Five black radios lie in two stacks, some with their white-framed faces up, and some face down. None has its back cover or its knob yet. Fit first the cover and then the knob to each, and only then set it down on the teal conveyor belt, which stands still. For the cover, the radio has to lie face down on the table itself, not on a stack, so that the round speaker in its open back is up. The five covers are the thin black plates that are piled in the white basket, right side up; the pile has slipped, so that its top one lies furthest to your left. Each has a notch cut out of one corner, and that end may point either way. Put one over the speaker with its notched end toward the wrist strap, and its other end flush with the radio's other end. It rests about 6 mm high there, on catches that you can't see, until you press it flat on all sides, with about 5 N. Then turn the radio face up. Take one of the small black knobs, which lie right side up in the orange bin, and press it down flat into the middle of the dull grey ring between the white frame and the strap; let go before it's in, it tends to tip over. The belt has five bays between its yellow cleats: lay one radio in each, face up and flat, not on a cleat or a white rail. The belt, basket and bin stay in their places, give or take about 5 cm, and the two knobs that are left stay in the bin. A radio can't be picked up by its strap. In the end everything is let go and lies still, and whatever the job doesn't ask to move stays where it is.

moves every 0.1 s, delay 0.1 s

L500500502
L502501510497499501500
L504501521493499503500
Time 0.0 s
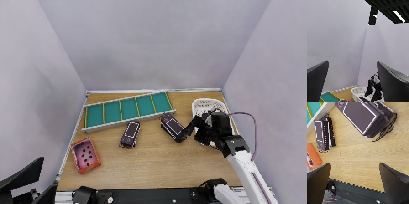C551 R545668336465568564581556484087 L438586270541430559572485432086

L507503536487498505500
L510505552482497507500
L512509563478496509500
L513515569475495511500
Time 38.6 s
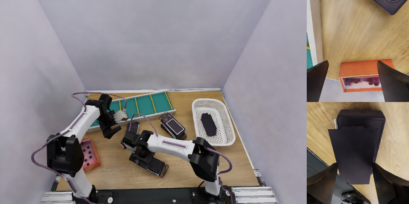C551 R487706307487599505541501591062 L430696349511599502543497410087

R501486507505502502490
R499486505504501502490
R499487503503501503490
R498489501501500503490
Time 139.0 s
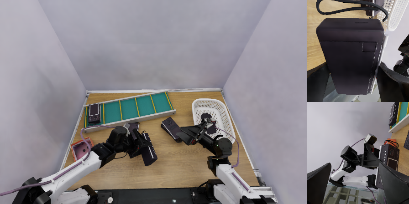C551 R530653332424486564497598518085 L491687321573556539553418521076

R453510495496514486500 L511414519534506452490
R461522502495515486500 L508419514532506458490
R475531509496515488500 L507431510526505468490
R484527510498513491500 L506444506521504477490
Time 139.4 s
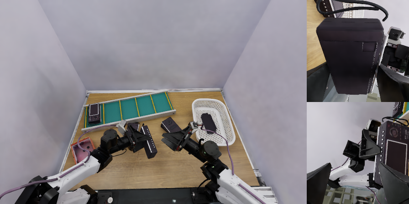C551 R511650324423492564505598518085 L493675326587521545522403503076

R494516511501510494500 L505454503516503484490
R500506507503507497500 L503462503513502488490
R502500503504504499500 L502471504510501490490
R500499500504502499500 L501475505508500492490
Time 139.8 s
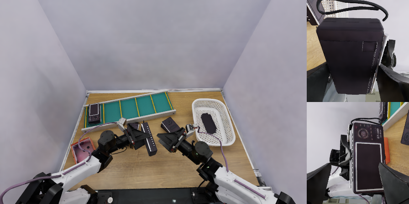C551 R509657327429500571513598512085 L494668326590508543512401494076

R499499498504500499500 L501477505508499493490
R498499497504499500500 L501480504507499494490
R498499497503499500500 L501482503507499495490
R499500497 L501485503506499496490
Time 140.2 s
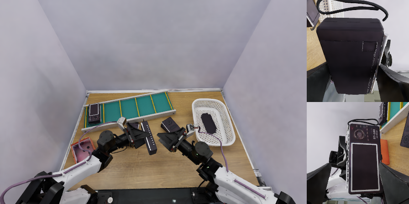C551 R509656328430499572513598515085 L495666327590503543507401492076

R499504498 L501489503505499498490
R500505499 L500493502503499499490
R500505499 L500496502
R500504500 L500497502
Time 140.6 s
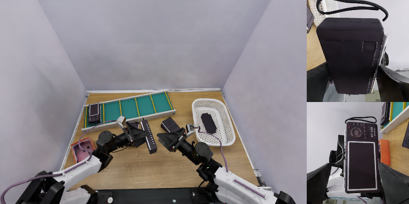C551 R509655327430497571513598517085 L495663327590499543505401488076

R500503500 L501498502
L501498502
R500502500 L501498501
L501498501
hold
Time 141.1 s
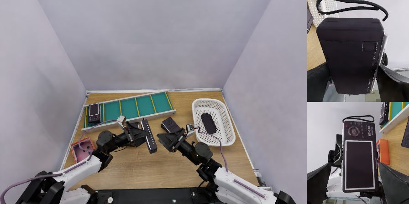C551 R509656327430498571513598516085 L495662327590499543504401487076

hold
hold
L499502501
L499502501
L500502500
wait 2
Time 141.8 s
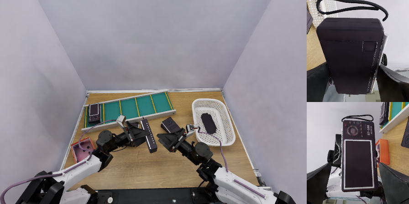C551 R509656327430498571513598516085 L495662327590498544504401487076

hold
hold
hold
hold
